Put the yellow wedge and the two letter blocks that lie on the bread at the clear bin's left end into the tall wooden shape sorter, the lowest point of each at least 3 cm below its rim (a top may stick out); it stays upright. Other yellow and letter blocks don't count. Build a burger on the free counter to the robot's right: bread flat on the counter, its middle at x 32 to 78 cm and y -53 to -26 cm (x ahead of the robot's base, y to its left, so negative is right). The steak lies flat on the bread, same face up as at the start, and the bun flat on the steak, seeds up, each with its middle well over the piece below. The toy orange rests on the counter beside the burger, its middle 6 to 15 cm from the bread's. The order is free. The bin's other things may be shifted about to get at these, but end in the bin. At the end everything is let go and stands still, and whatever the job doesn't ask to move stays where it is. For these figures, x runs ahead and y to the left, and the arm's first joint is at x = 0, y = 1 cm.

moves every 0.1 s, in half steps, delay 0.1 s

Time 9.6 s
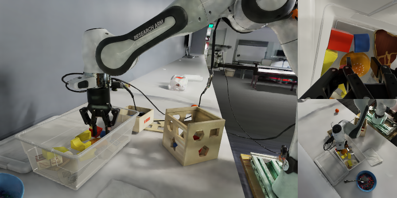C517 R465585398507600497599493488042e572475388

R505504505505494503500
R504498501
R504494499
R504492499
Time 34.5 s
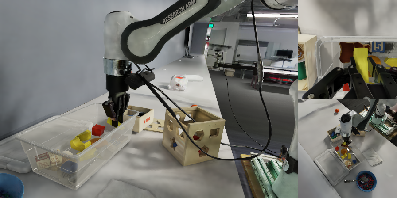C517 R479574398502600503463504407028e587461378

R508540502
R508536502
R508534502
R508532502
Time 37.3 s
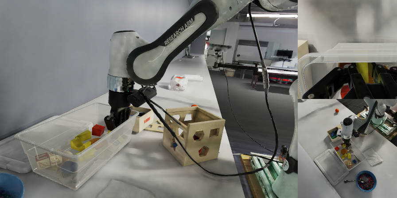C517 R479585398496600504461502408028e585462378

R486494509507498507490
R486494509507498507490
R488494510507498507490
R490496508507498505490
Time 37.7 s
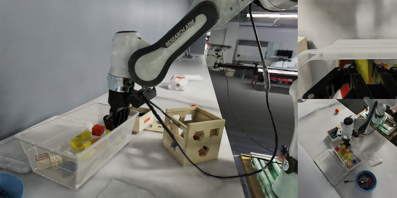C517 R478585399492600505461502408028e585462378

R495496507505498503490
R495448505
R497398505
R497402505
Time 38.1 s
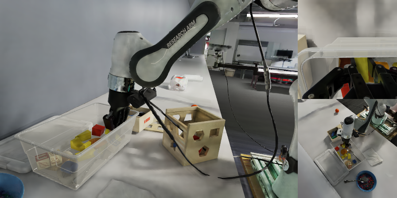C517 R477583399490599506461501408028e586461378

R499422504505498497490
R501460504505498495490
R499488506505498495490
R500500500500500500490
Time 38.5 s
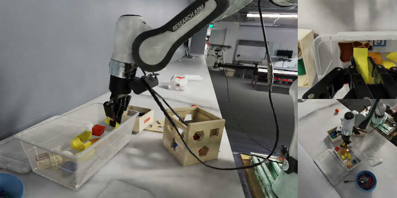C517 R477574399488599506461501408028e591458378

hold
hold
R496494501
R494492501
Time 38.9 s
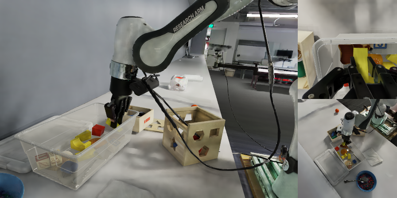C517 R478575399489599506461501408028e591458378

R494492501
R494492501
R496492501
R496494501
R496496499
hold
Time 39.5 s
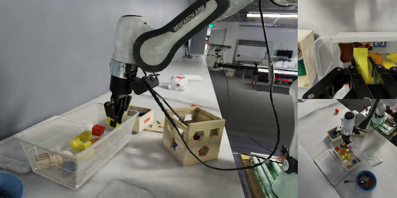C517 R477574399488599506461501408028e592458377

hold
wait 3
R502456498500498498490
R506410499498496498490
R525384497497482493490
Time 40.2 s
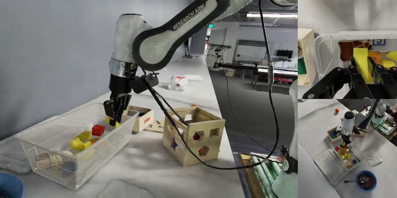C517 R477571399488599506461501408028e593458377

R546376493496468489490
R563402490493456486490
R571432490491450484490
R573464490493448484490
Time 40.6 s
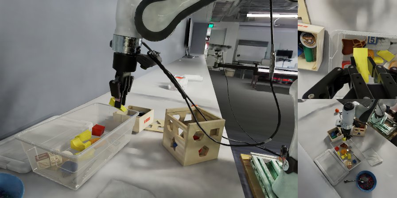C517 R482555399493600503474501404028e600454377

R571482490493446484490
R574492488495446483490
R576498487495446483490
R578498487495446483490
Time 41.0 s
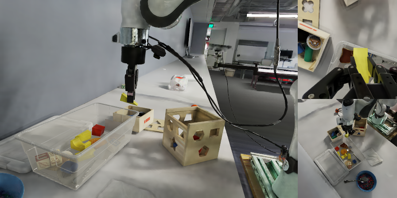C517 R491551398501600500499500400028e605453377

R580496487497446483490
R582494490499446484490
R583494492503446484490
R584494496505444485490
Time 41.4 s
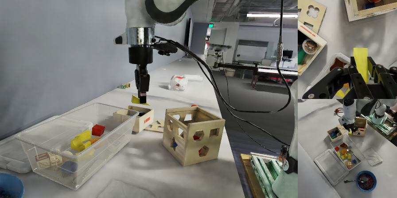C517 R501550396511599498524496403028e608451376

R584494498509444485490
R584494500509444485490
R584494500511444486490
R584494500513444486490
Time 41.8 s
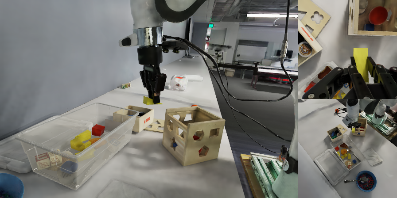C517 R511549395518598504548494412028e613450375

R582494498513444486490
R582494498515442487490
R582494500515442487490
R583494502516444489490
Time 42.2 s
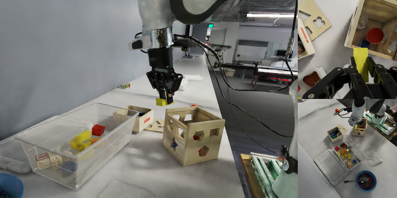C517 R521548394524596513568493427028e620449373

R583492502516444489490
R579494503516446491490
R573496502516450493490
R562496504513458494490
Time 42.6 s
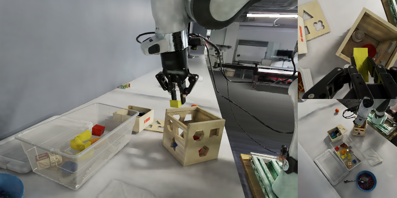C517 R531547393525594525584492446028e629448372

R554502507513464496490
R543504511511470498490
R535508511510474500490
R529508510510476500490
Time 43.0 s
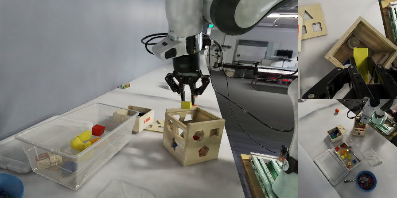C517 R538547393524592532591491458028e637449371

R523510509508478502490
R519510508508478502490
R515510509507478504490
R509508508507482504490
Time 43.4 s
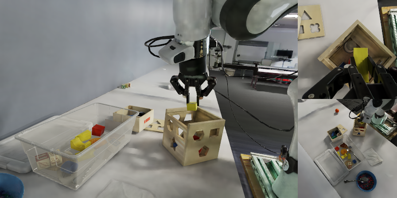C517 R542548394523590536593490465028e640449371

R505506507505486505490
R501504506505490505490
R497502505503490505490
R495502505503490505490
